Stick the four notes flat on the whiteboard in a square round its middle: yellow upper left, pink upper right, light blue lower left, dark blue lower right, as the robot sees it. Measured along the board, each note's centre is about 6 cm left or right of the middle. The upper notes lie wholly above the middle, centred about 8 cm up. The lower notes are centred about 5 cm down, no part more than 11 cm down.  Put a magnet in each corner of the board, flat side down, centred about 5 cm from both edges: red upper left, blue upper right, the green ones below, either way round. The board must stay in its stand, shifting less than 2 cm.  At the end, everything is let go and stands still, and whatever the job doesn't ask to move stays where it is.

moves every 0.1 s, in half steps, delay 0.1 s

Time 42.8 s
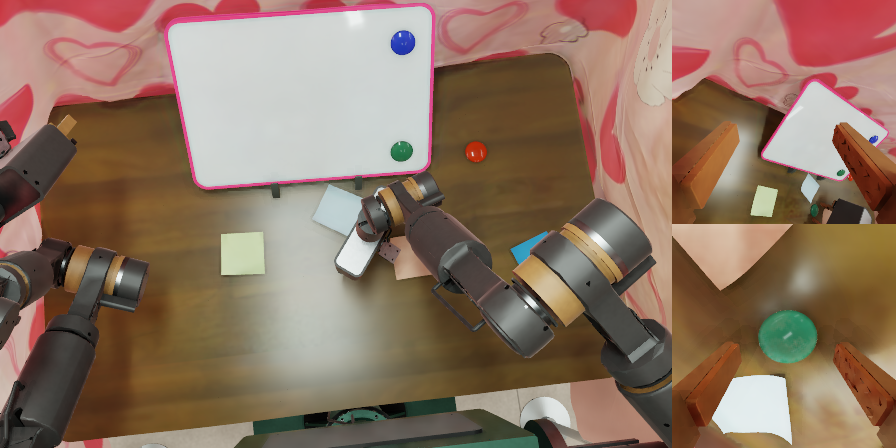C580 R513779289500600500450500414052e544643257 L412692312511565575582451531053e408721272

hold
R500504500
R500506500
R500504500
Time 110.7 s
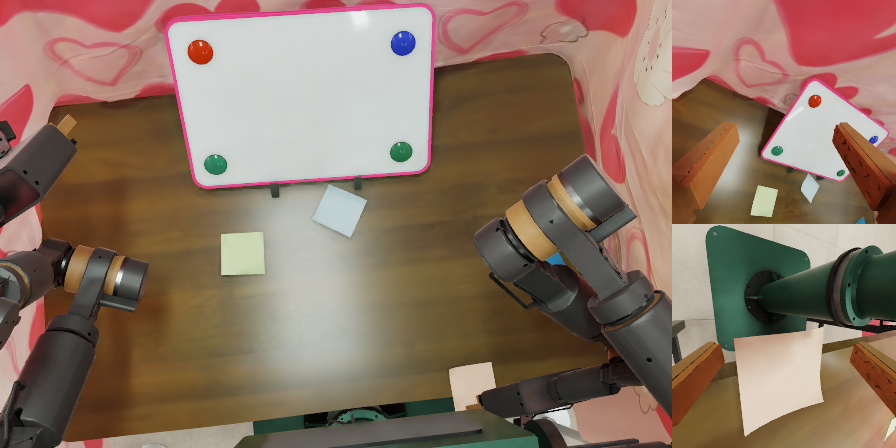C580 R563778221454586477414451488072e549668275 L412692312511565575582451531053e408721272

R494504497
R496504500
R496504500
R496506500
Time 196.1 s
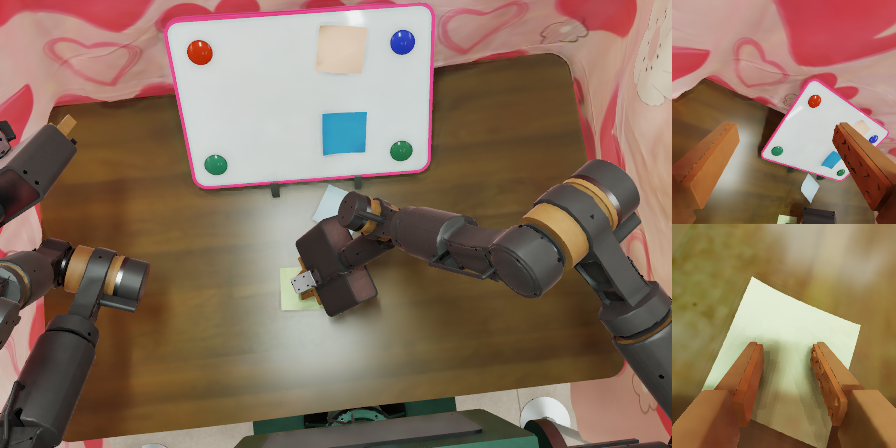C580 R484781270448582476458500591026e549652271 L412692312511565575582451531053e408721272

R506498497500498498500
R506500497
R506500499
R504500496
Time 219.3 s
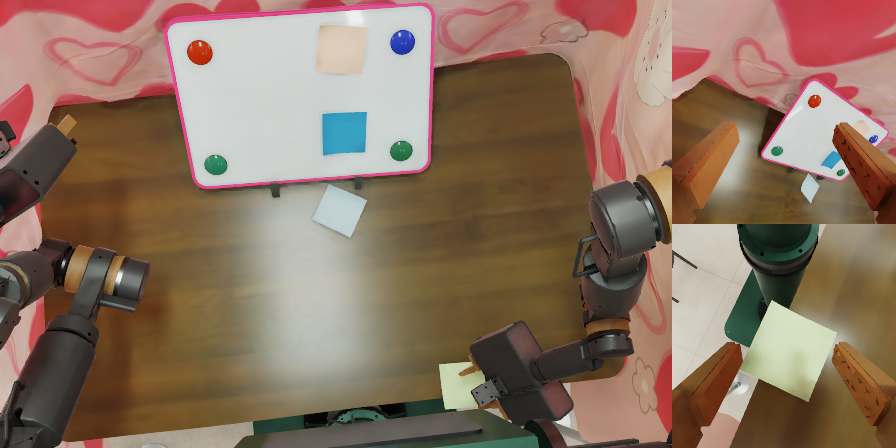C580 R555769228456586475451500587039e568638277 L412692312511565575582451531053e408721272

R498506502500500500487
R500504502500500500495
R500504504
R498504504
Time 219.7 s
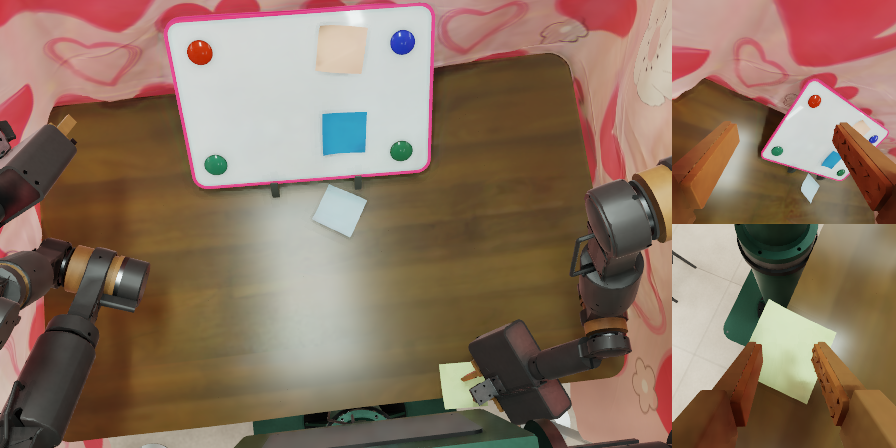C580 R555770229456586475451500587027e568639277 L412692312511565575582451531053e408721272

R498504502
R498506502
R498506502
R498504502
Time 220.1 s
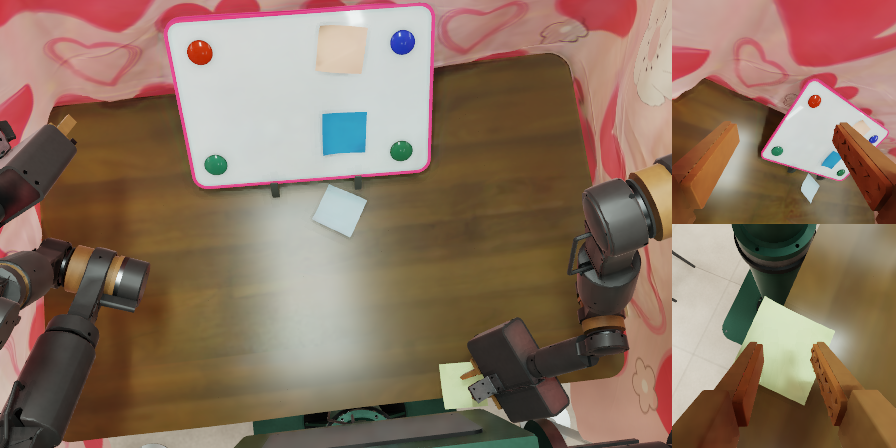C580 R555771229456587476451500587026e567640278 L412692312511565575582451531053e408721272

R500504502
R500506502
R498506504
R498504504
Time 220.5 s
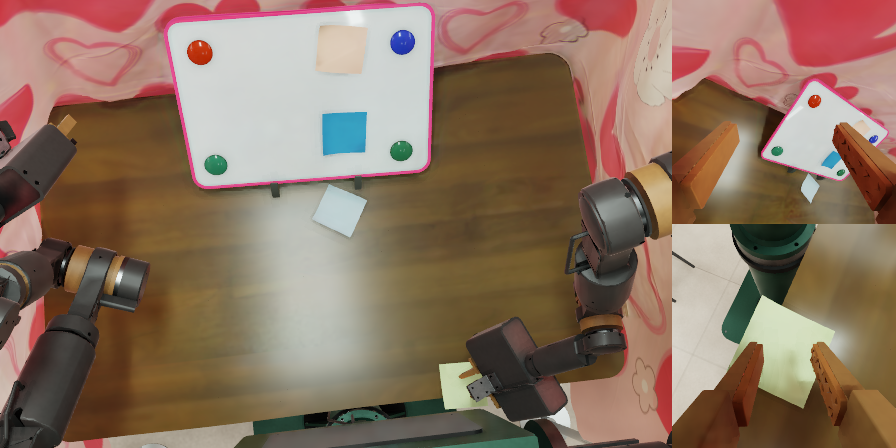C580 R554772230456586476451500587026e567641278 L412692312511565575582451531053e408721272

R498504502
R500506502
R500506502
R498506502
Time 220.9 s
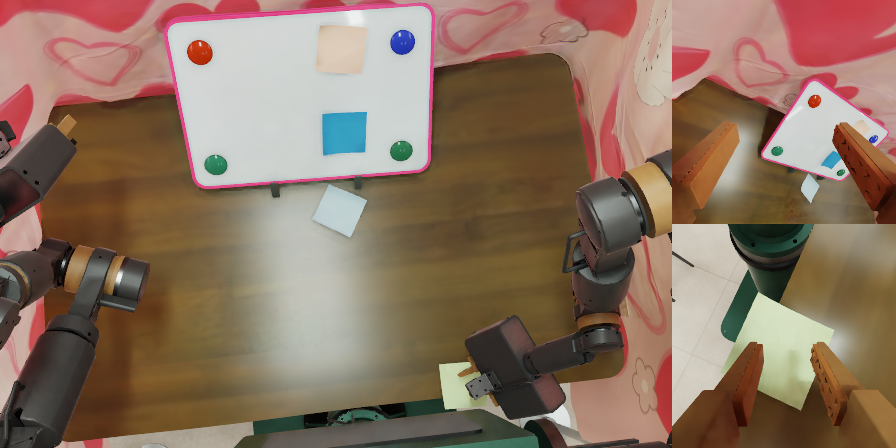C580 R554773230456586475451500587026e567642279 L412692312511565575582451531053e408721272

R498506502
R500506502
R500504502
R498502500
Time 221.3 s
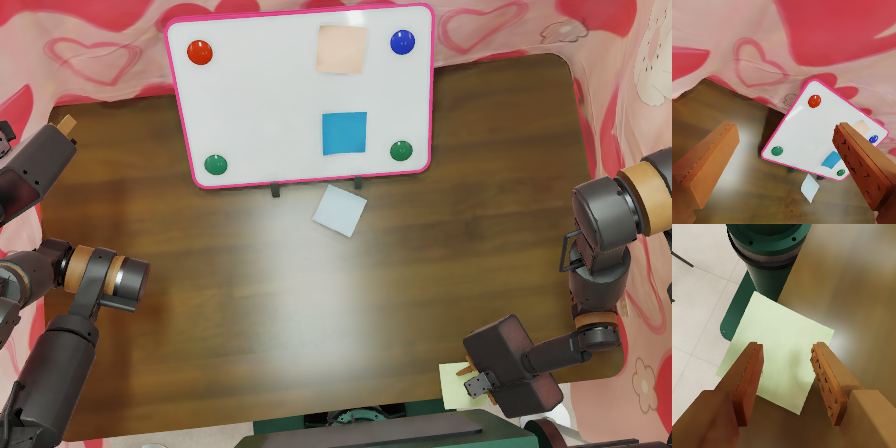C580 R554774231456586475451500587026e566644279 L412692312511565575582451531053e408721272

R500504500
R500506500
R500506500
R500506500
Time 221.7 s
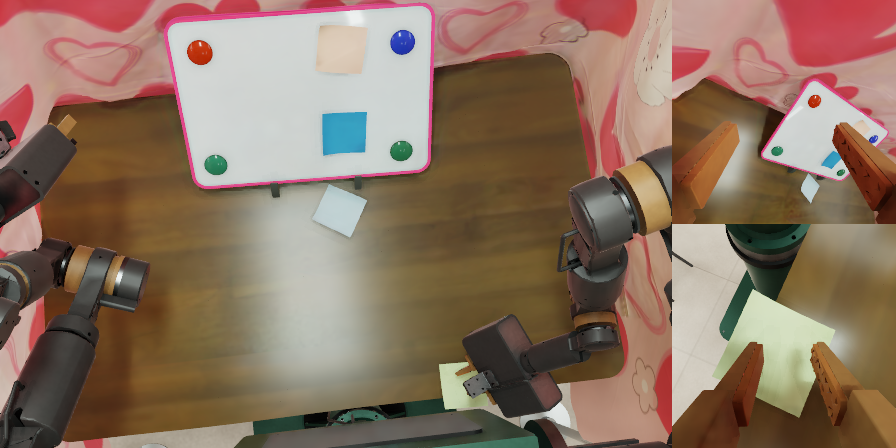C580 R553775231456586475451500587026e566645280 L412692312511565575582451531053e408721272

R500506500
R500506500
R500506500
R500506500
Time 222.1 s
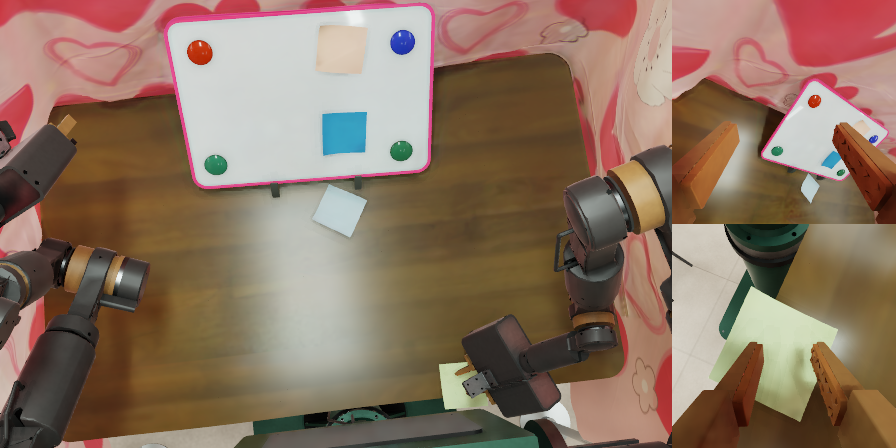C580 R553776231456586475451500587026e565646280 L412692312511565575582451531053e408721272

R500506500
R500506500
R500506500
hold
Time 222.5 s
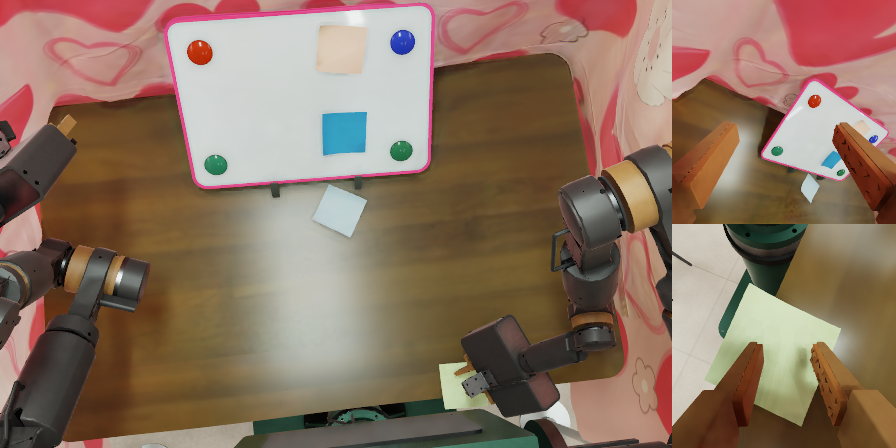C580 R553778230456586475451500587026e565648281 L412692312511565575582451531053e408721272

R500504500
R500506500
R500506502
R500504500
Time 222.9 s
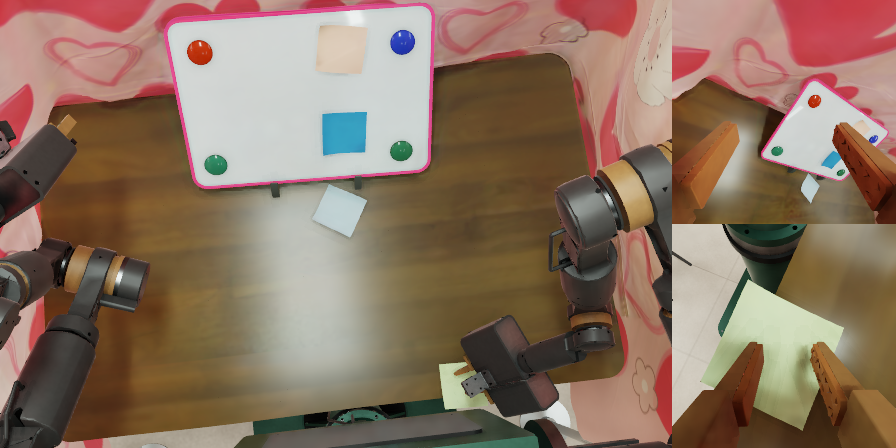C580 R553779231456586475451500587026e564649281 L412692312511565575582451531053e408721272

R500504500
R500506500
R500504500
R500504500
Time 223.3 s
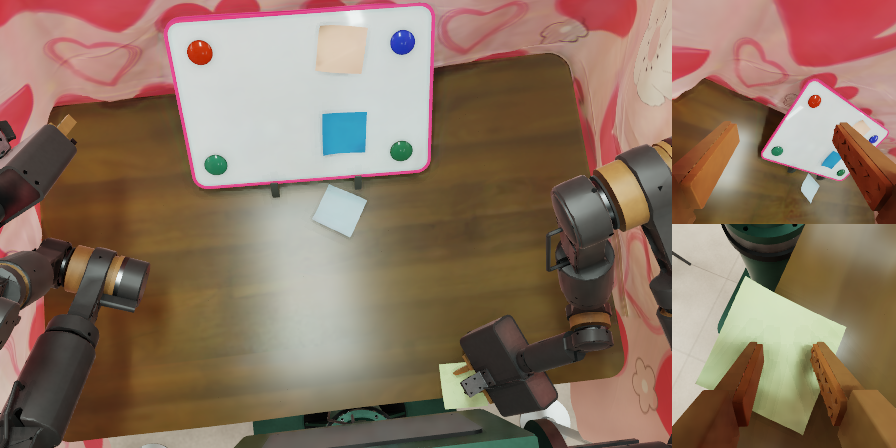C580 R553779230456586475451500587026e564650281 L412692312511565575582451531053e408721272

hold
R502502500
R500502500
R500504500
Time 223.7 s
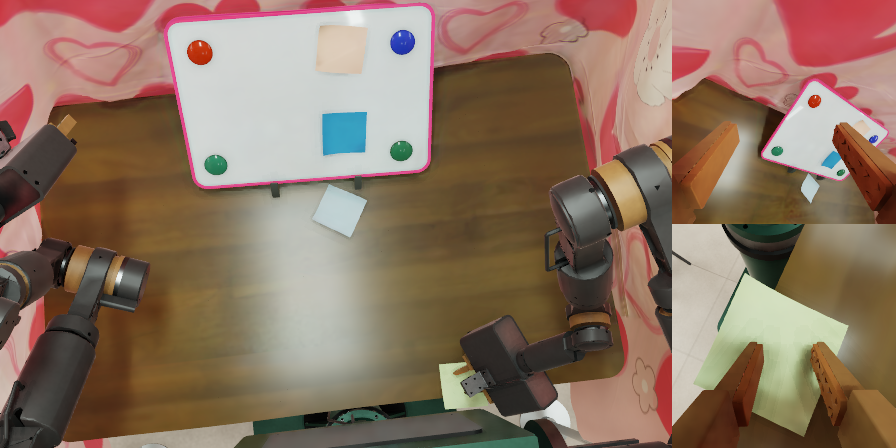C580 R553780231456586475451500587026e564651281 L412692312511565575582451531053e408721272

hold
hold
R500502502
R500504502
hold
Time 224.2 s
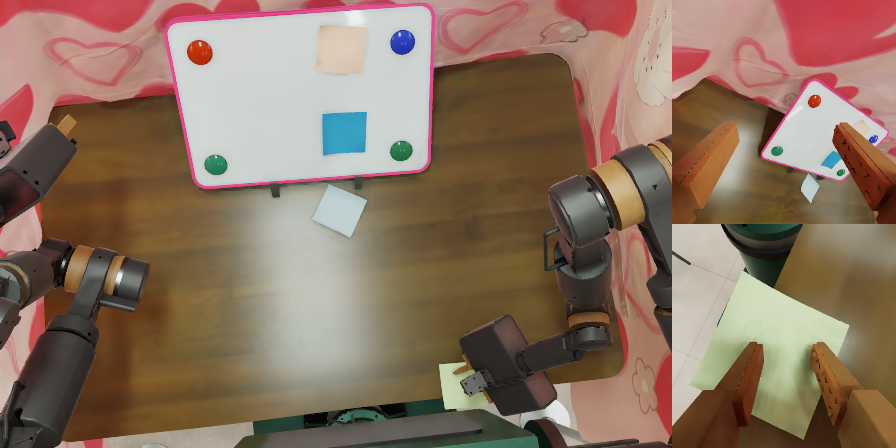C580 R553781231456586475451500587026e564652282 L412692312511565575582451531053e408721272

R500502500
R500504500
hold
hold
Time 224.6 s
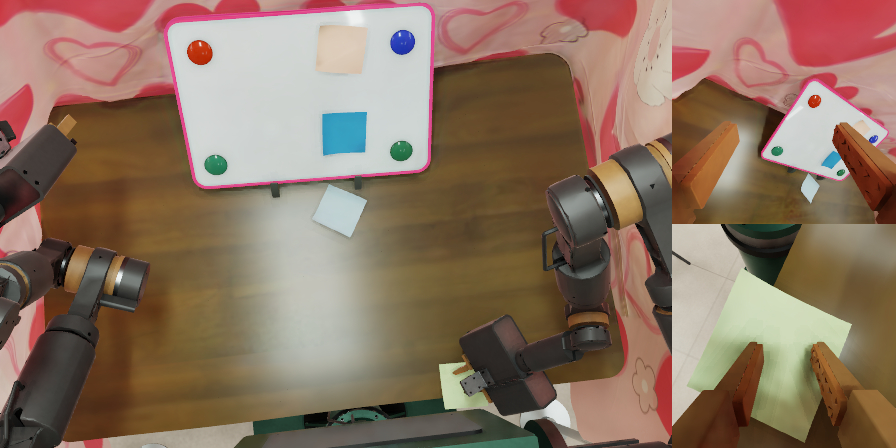C580 R553781231456586475451500587026e563652282 L412692312511565575582451531053e408721272

R500502500
R500504500
R500500500
R500500500
R500500500
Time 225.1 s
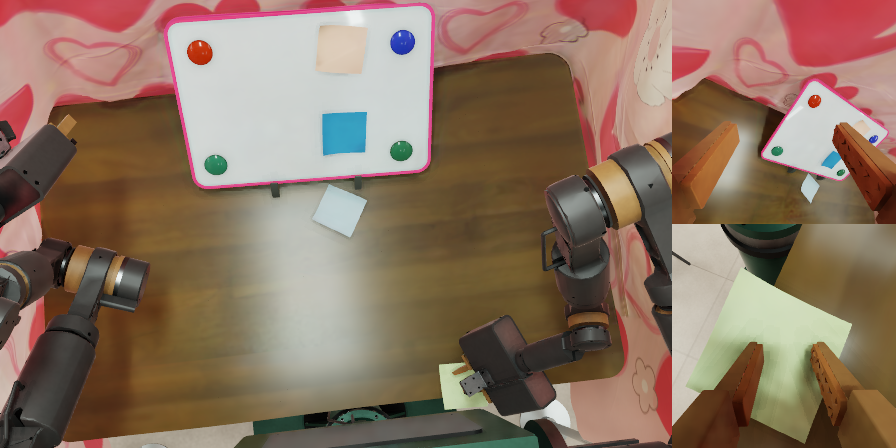C580 R553781230456586475451500587026e563653282 L412692312511565575582451531053e408721272

R500496500
R500496500
hold
hold
R498502500
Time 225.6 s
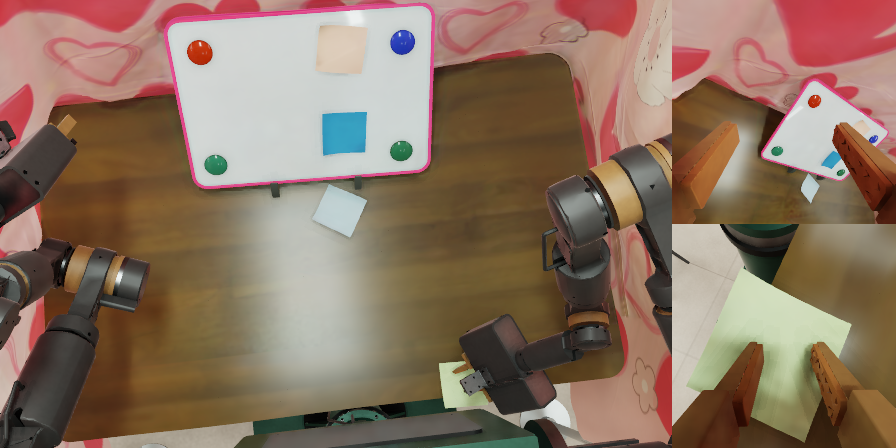C580 R553781231456587476451499587026e563652282 L412692312511565575582451531053e408721272

R498506498
R498506496
R499504494
R503500494
R504496496
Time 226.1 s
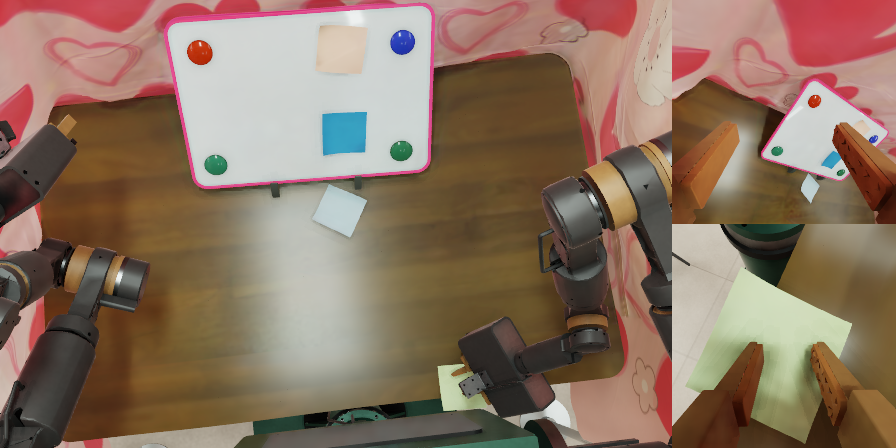C580 R553781230455586476451499587026e563653282 L412692312511565575582451531053e408721272

R504498496
hold
hold
R498488500
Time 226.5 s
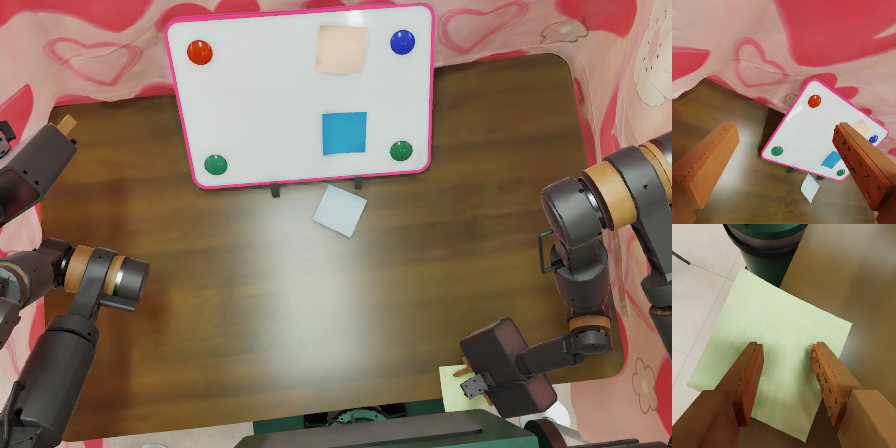C580 R554781230456586476451500587026e563652281 L412692312511565575582451531053e408721272

R500476500
R498468500498500500540
R496466500498500500540
R494458501502500500536
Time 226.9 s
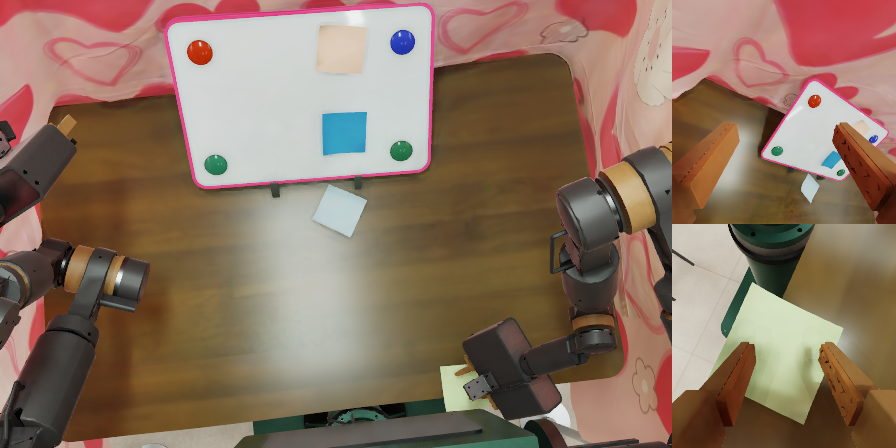C580 R554775229457587475451501587047e565645279 L412692312511565575582451531053e408721272

R496450502502500500525
R498470502500500502513
R498492504
Re491500493
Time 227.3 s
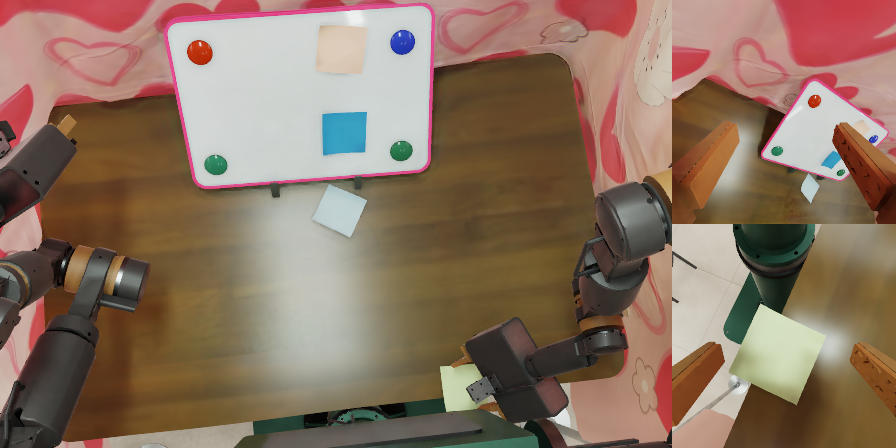C580 R554769229457586475451500587072e569636276 L412692312511565575582451531053e408721272

Re489500493
hold
hold
hold
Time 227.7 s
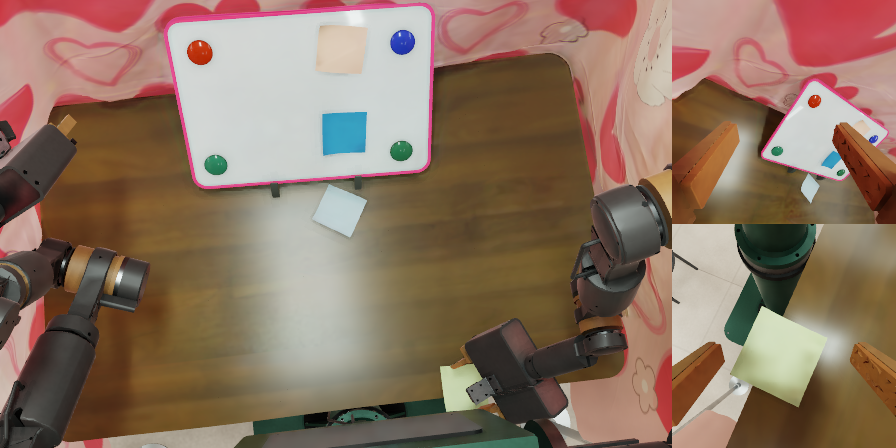C580 R553769229456586475451501587072e567637275 L412692312511565575582451531053e408721272

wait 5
Re498502500
R502502496502494502500e496504500
R503504492506488503500e490510501
R505504489507486505500e488514501
R508506487507482507500e484520502
R510508485509478505500e480524502
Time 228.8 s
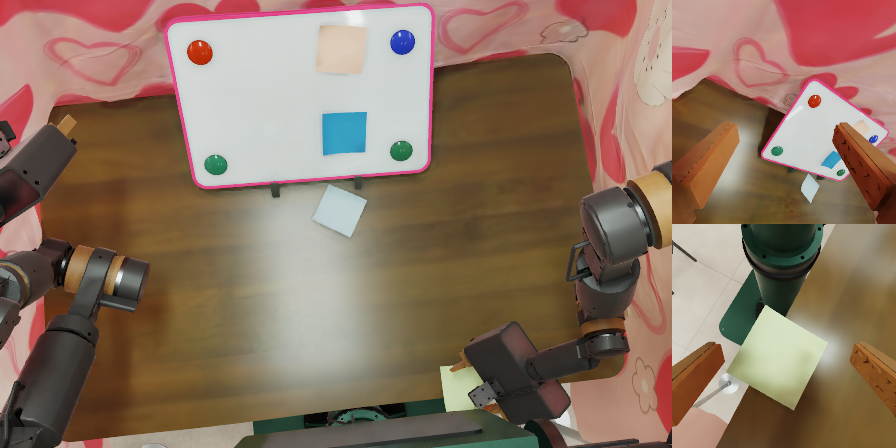C580 R554770227455586474441493580072e565640276 L412692312511565575582451531053e408721272

R510508483513474508500e478526499
R510508483513472510500e476532501
R512508483515470510500e476532499
R512508485517468510500e474532499
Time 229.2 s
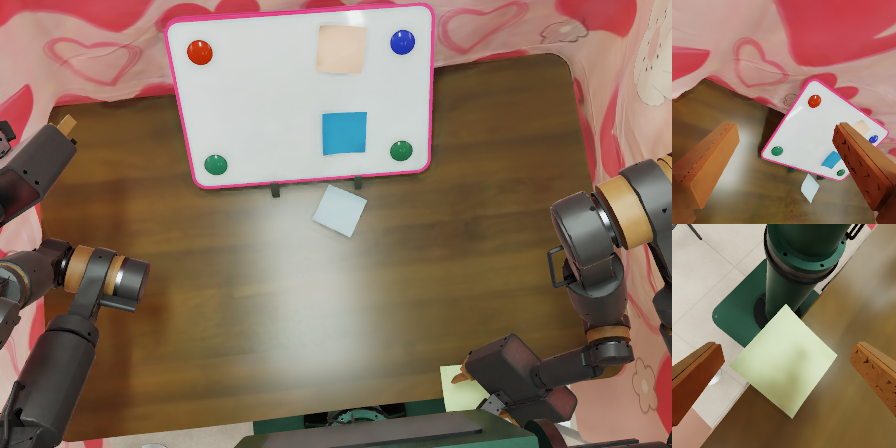C580 R556771224454585474426480564072e560646276 L412692312511565575582451531053e408721272

R512508485519466508500e474532497
R512508487521466510500e472534495
R511508489521466510500e472538495
R513508491521466508500e477532493
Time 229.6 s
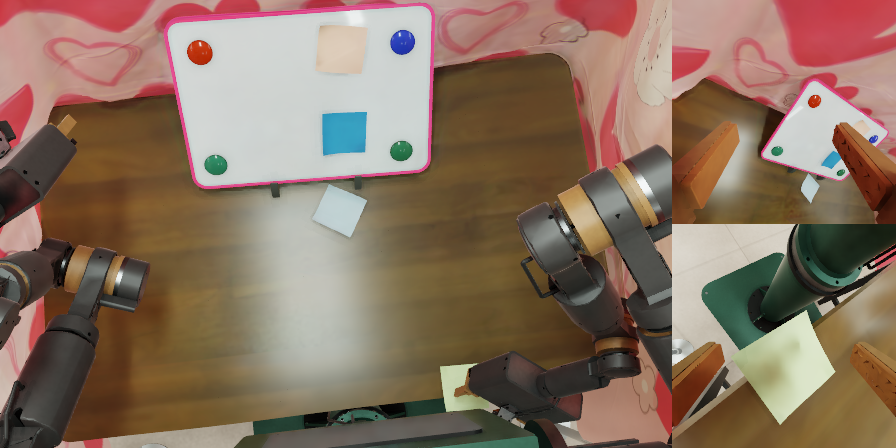C580 R558773222454585476415465538072e555653275 L412692312511565575582451531053e408721272

R511506493519468508500e477530493
R511504493519470508500e479528492
R509504495519472508500e481528492
R508504497517474506500e483522492
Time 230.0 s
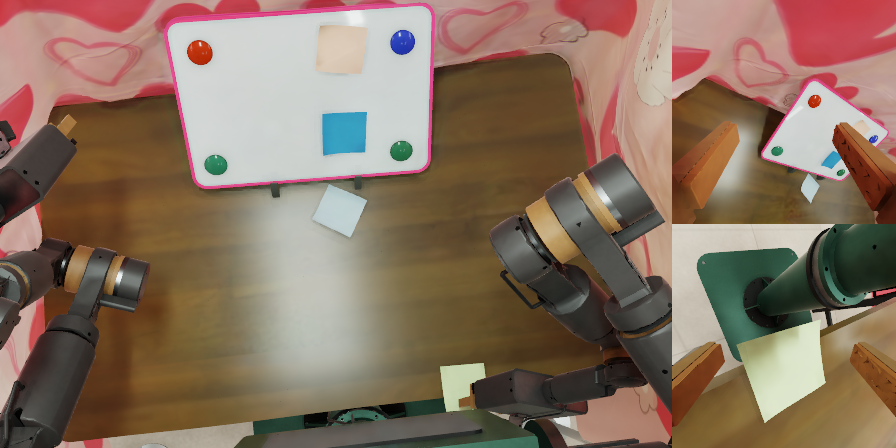C580 R560774221453586478412455511072e550659274 L412692312511565575582451531053e408721272

R506504499516478504500e485516490
R504502498512482503500e489512493
R504500498508486503500e493510495
R502500498506492503500e494508497
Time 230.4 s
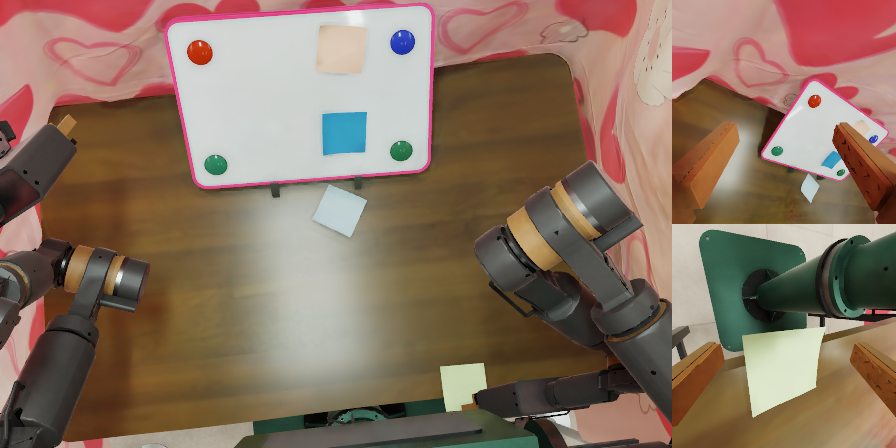C580 R561774221454586480413452494072e548663272 L412692312511565575582451531053e408721272

Re498506500
hold
hold
hold
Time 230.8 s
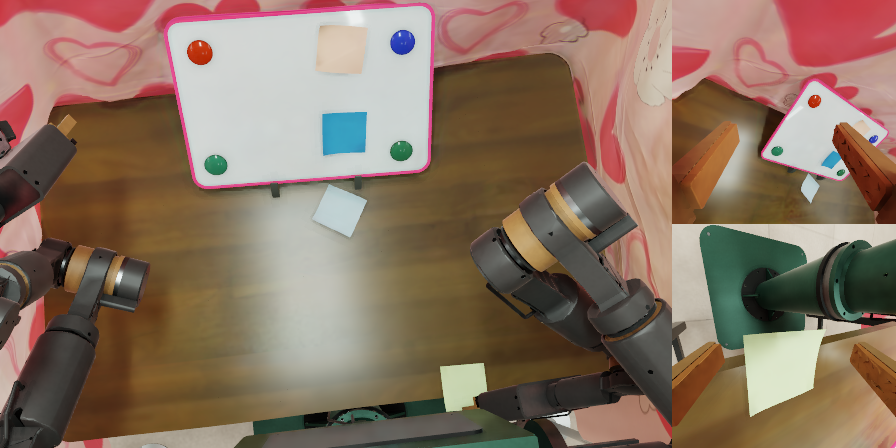C580 R561774220453586480413451492072e547664272 L412692312511565575582451531053e408721272

hold
R500504502
R498506502
R498504502498502500500
R498504502
R498504502
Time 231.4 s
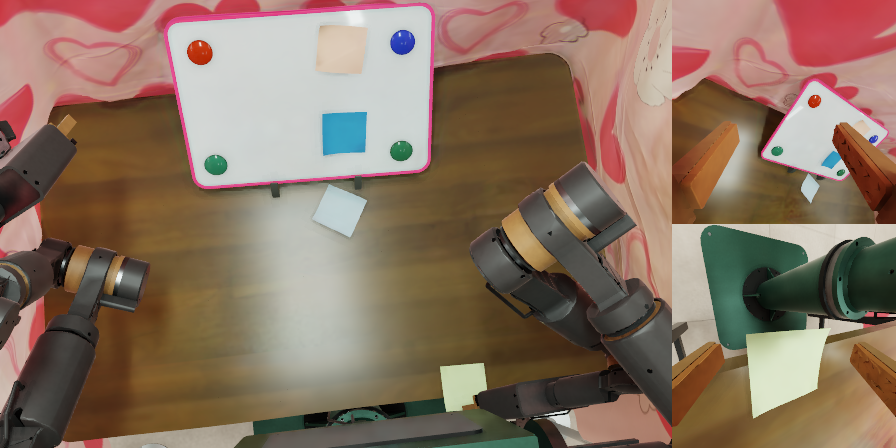C580 R561775221454586480413452493072e547665272 L412692312511565575582451531053e408721272

R498504502500502502500
R498506502
R498504500
R498504500
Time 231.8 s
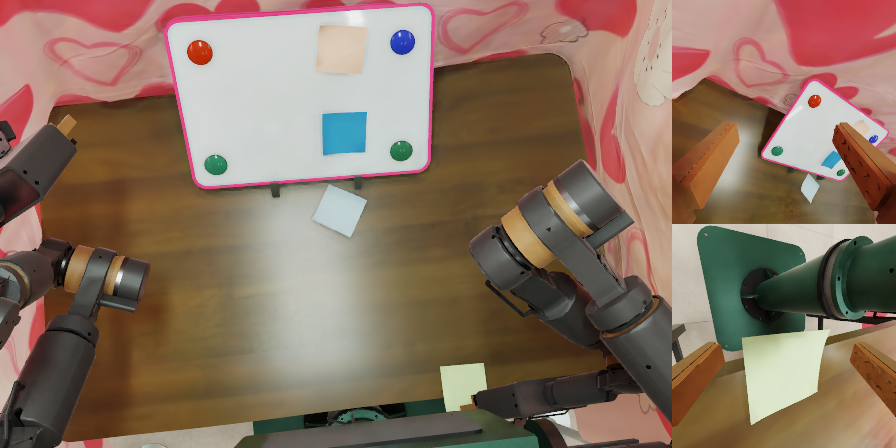C580 R560776221453586480413451494072e547666273 L412692312511565575582451531053e408721272

R498504500
R496504500
R496506500
R496504500
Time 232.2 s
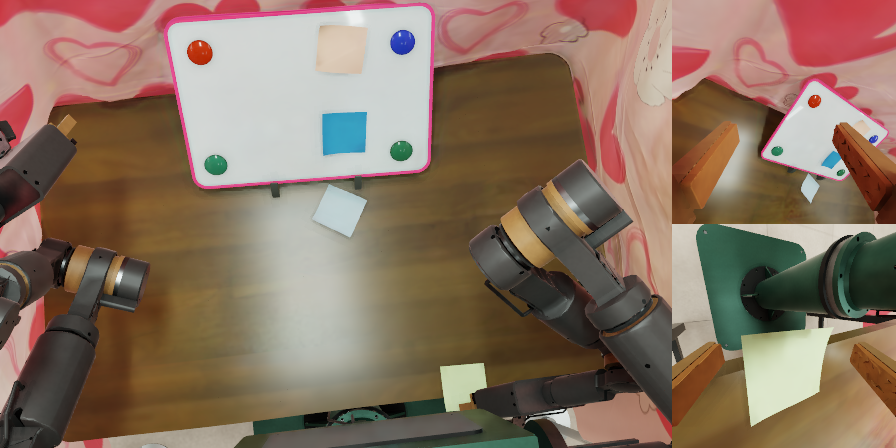C580 R560777221453586480413451494072e547666273 L412692312511565575582451531053e408721272

R496504500
R496504500
R496504500
hold
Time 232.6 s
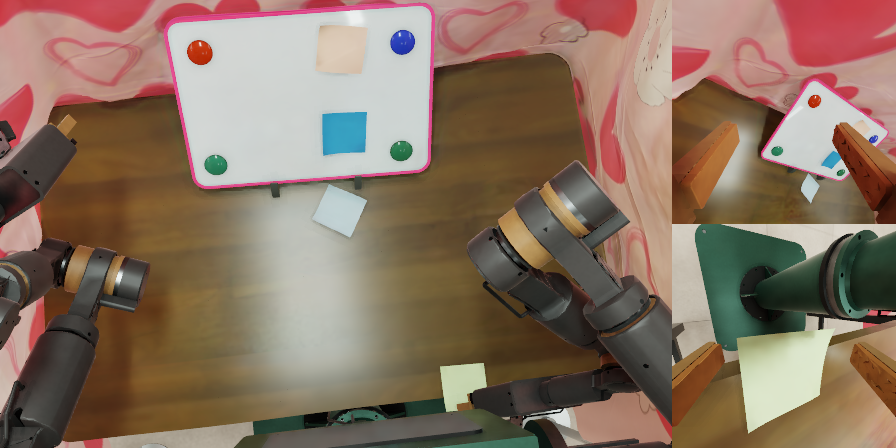C580 R559778221453586480413451494072e547667273 L412692312511565575582451531053e408721272

R498504500
R498504500
R496504500
R496504500
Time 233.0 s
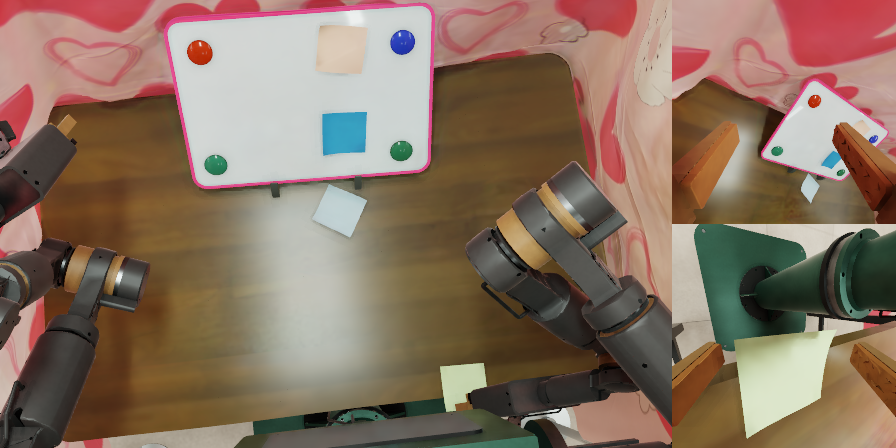C580 R559779221453586480413451494072e546667273 L412692312511565575582451531053e408721272

R496504500
R496504500
R496504500
R496504500
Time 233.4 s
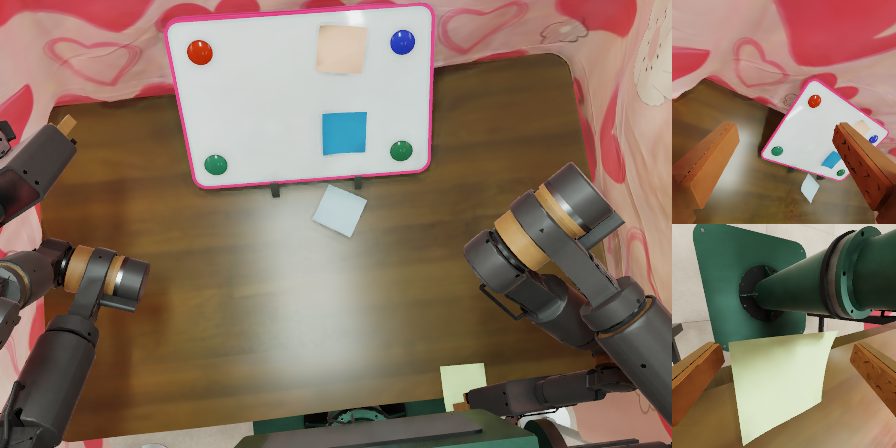C580 R558780221453586480413451494072e546668272 L412692312511565575582451531053e408721272

R496504500
R496504500
R496504500
R496504500
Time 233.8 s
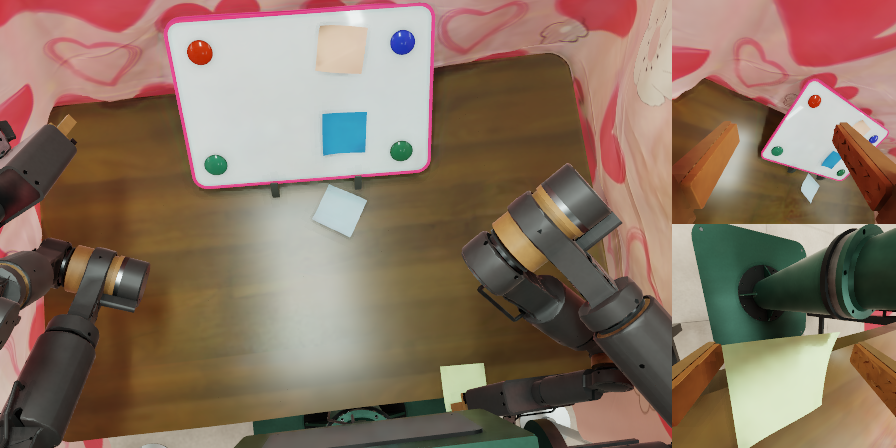C580 R557781221453586480413451494072e546668272 L412692312511565575582451531053e408721272

R496504500
R496504500
R496504500
R496504500
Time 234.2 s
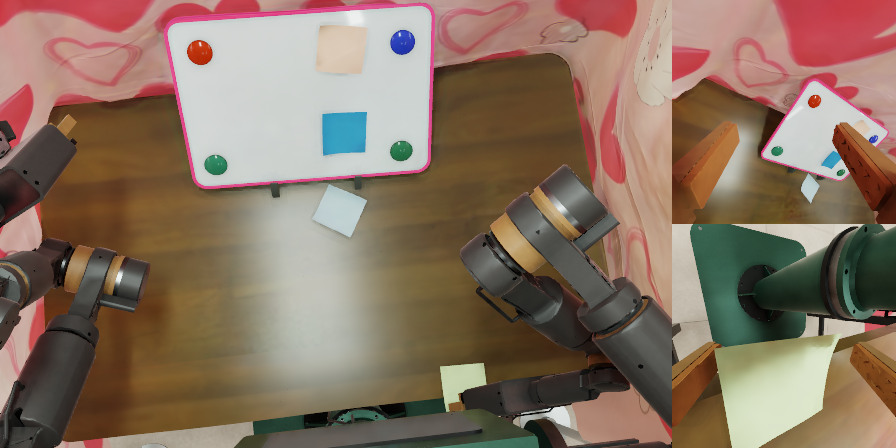C580 R556781221453586480413451494072e545668272 L412692312511565575582451531053e408721272

R496504500
R496504500
R496504500
R496504500
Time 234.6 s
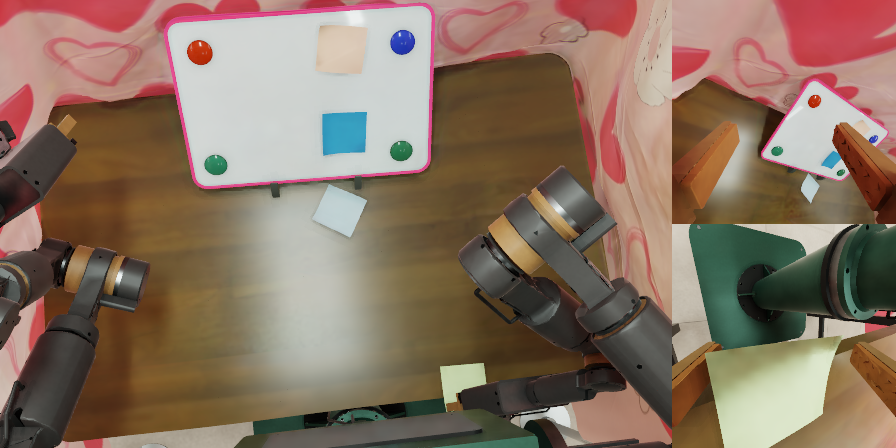C580 R556782221453586480413451494072e545669271 L412692312511565575582451531053e408721272

R496502500
R496502500
R496504502
R496504500
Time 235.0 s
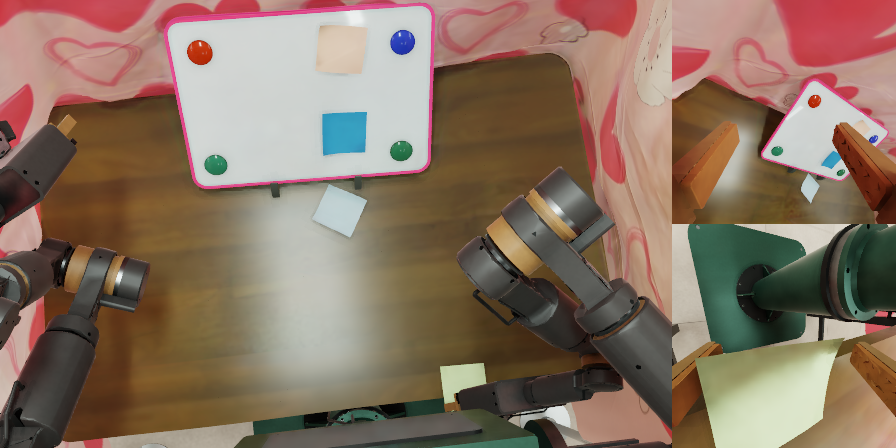C580 R555783221453586480413451494072e544669271 L412692312511565575582451531053e408721272

R496504500
R496504500
R496504500
R496504500
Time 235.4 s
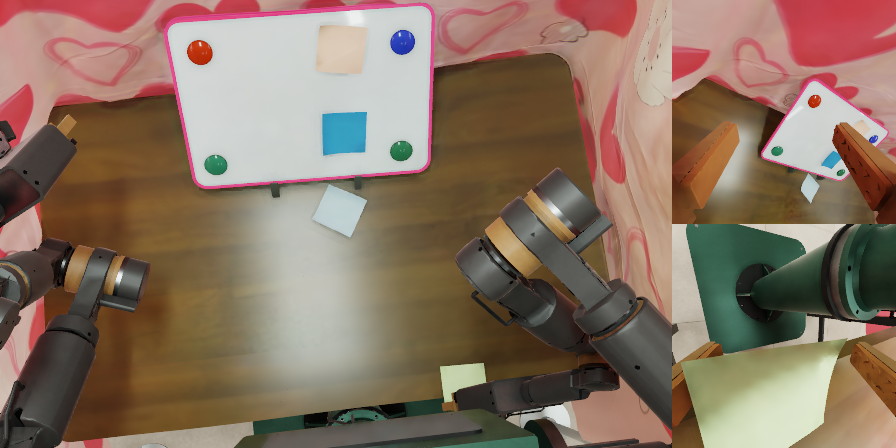C580 R554784221453586480413451494072e544669271 L412692312511565575582451531053e408721272

R496504500
R498504500
R498504500500500498500
R498504500500500496500
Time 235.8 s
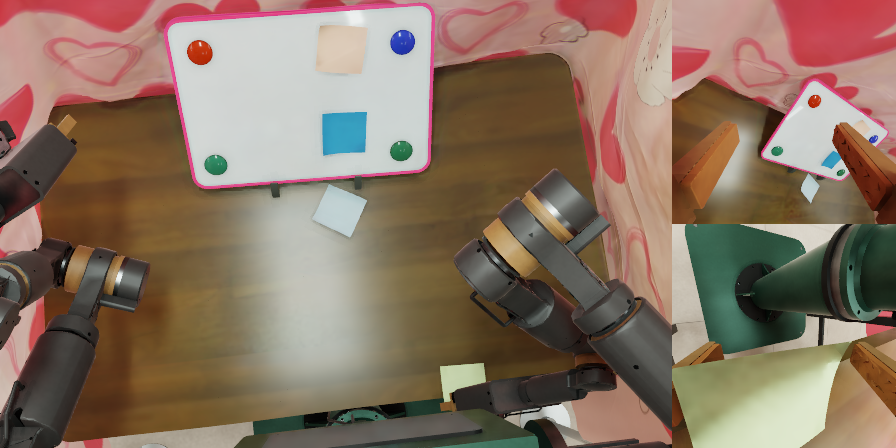C580 R554785220453586480413452494072e544669270 L412692312511565575582451531053e408721272

R498504500500500496500
R498504500
R498504502501500494500
R502506500501500490500
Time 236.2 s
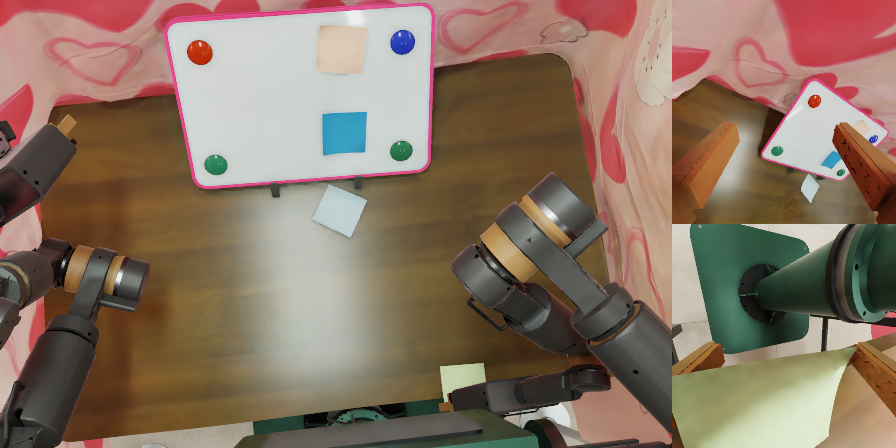C580 R554786220457588480411455494072e542666268 L412692312511565575582451531053e408721272

R502502500501500488500
R504500500502500486500
R502498502501500488500
R504498502501500488500
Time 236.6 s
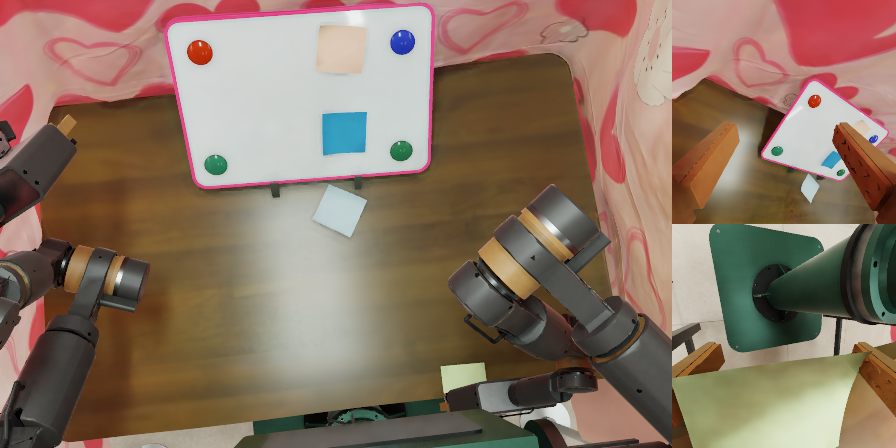C580 R555786221466592481407465494072e540660263 L412692312511565575582451531053e408721272

R502500502501500492500
R498498502500500500490
R498498500500500500490
R500500500500500500493
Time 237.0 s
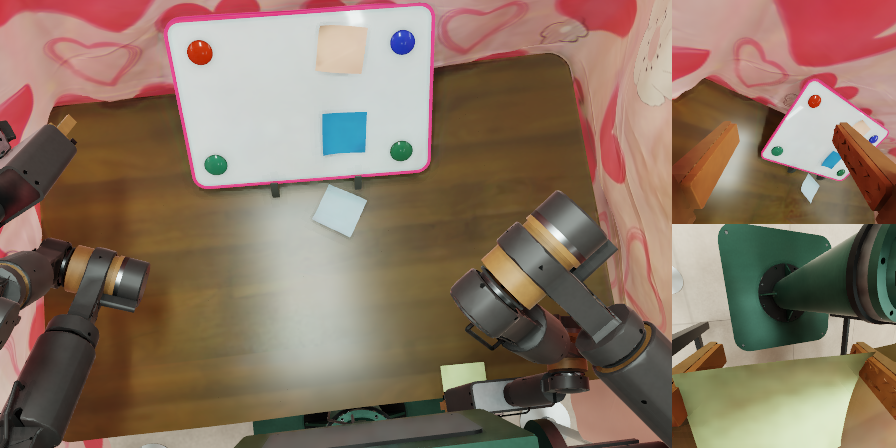C580 R555786221470594482405468494070e540656261 L412692312511565575582451531053e408721272

R500500500500500500493
R500500500500500500493
hold
hold
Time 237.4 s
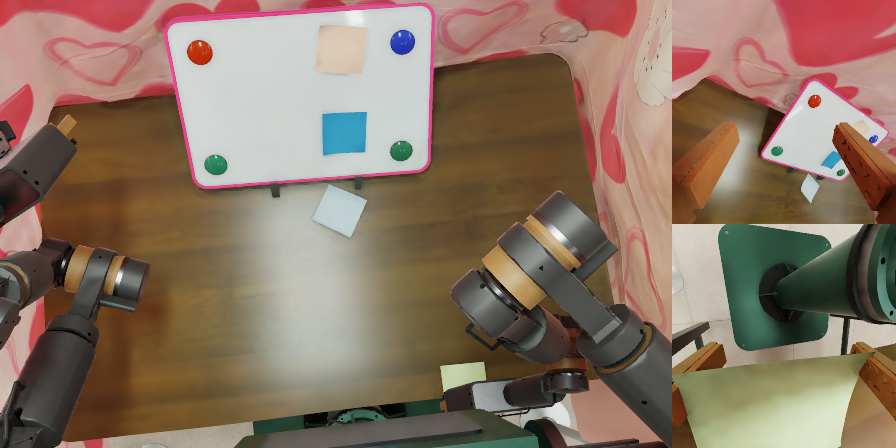C580 R555786221469593482406467494070e540656261 L412692312511565575582451531053e408721272

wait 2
R500496498502498500490
R500490498
R500484498
R500480500
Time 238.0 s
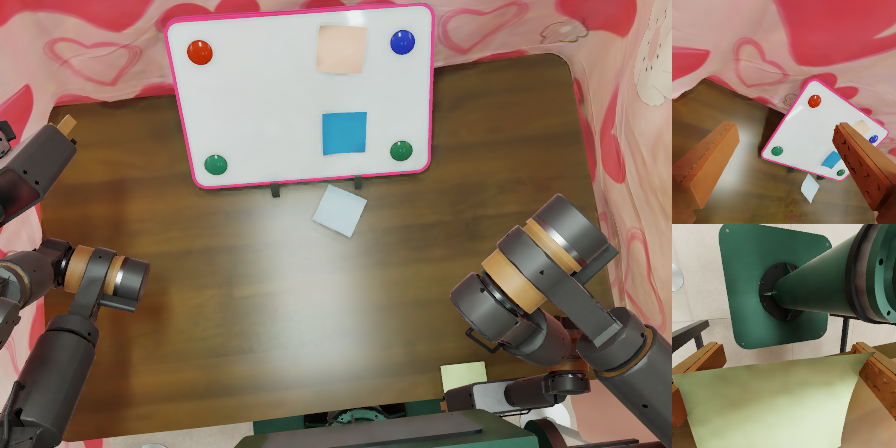C580 R555784221469594482406468492070e541653260 L412692312511565575582451531053e408721272

R499472510
R496466518
R480464536
R469466545
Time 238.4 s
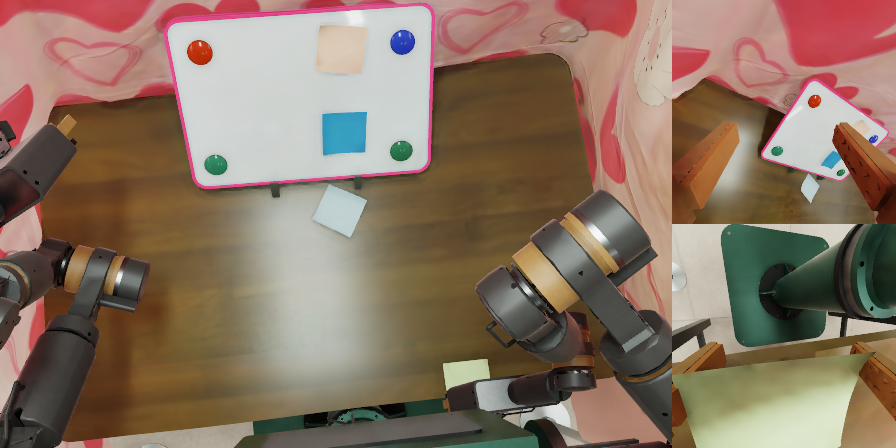C580 R554778223470594481405469492070e549642262 L412692312511565575582451531053e408721272

R458464552
R460464552
R476478531
R489492509
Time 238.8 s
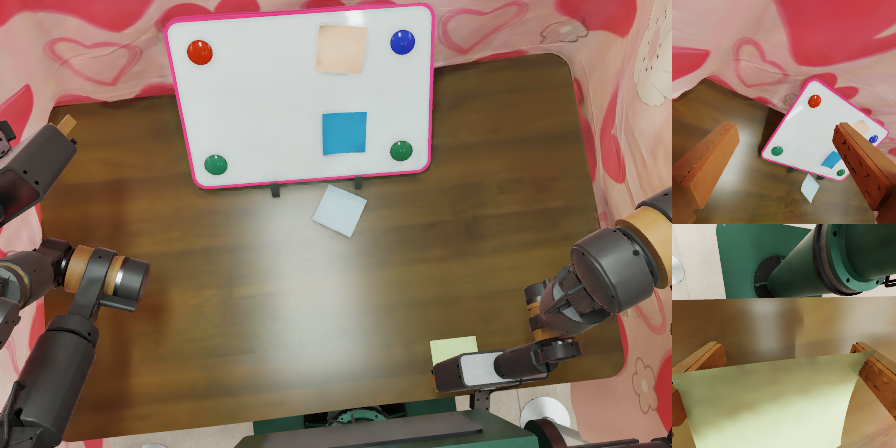C580 R547771234469594483406468493070e562630266 L412692312511565575582451531053e408721272

hold
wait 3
R498500502500502502490e502502502
R491500509500508502490e502502504
R480502518500516500490e502502502
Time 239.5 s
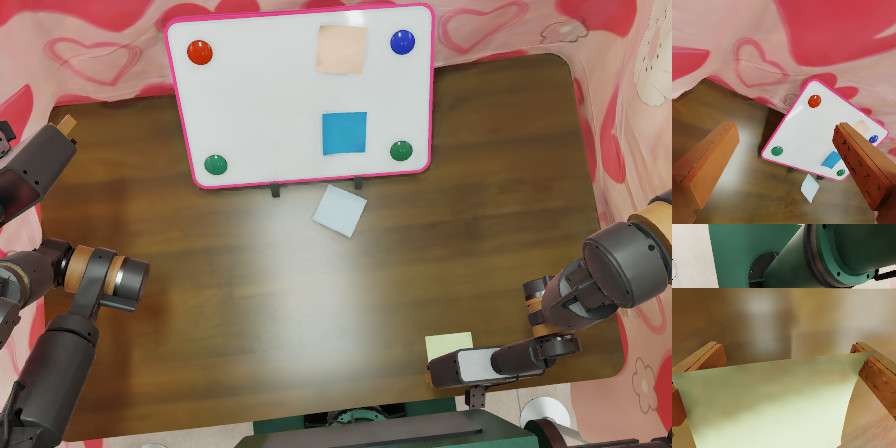C580 R546771234468593483406467495070e563630267 L412692312511565575582451531053e408721272

R469502525500526502490e500502502
R460502534498532504490e500504504
R453502541498540504490e502504504
R444500548497546506490e502504504
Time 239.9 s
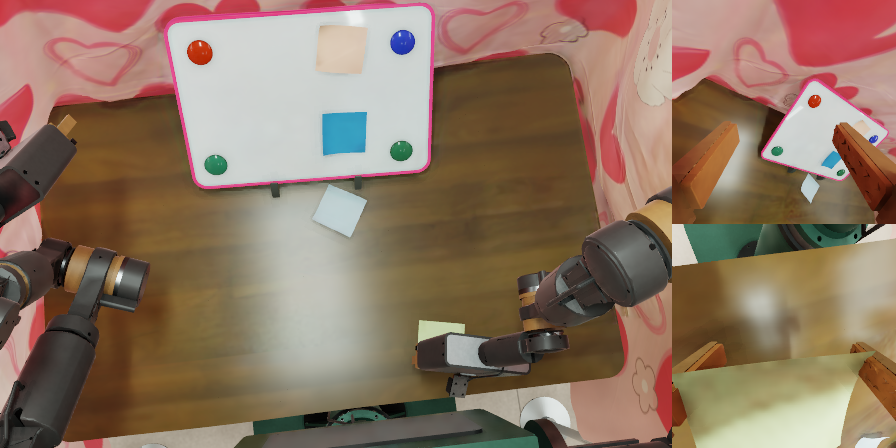C580 R538772241464593491408466519070e563630267 L412692312511565575582451531053e408721272

R441496554497552508490e502504504
R437494561495556509490e502504504
R436492565493560511490e501504506
R435488571492564513490e501504506
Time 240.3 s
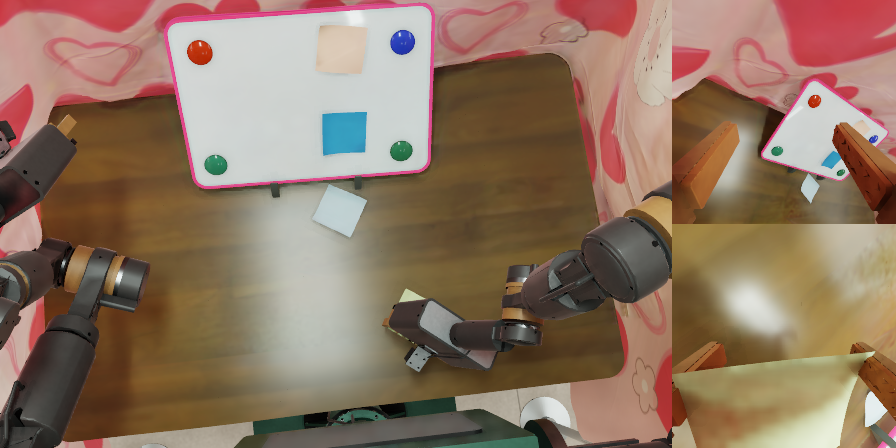C580 R524771254457590505427462557070e564631268 L412692312511565575582451531053e408721272

R437486573488568515490e501504506
R439484576486570517490e501506506
R441480578486572518490e501506506
R445478576485572522490e501506506
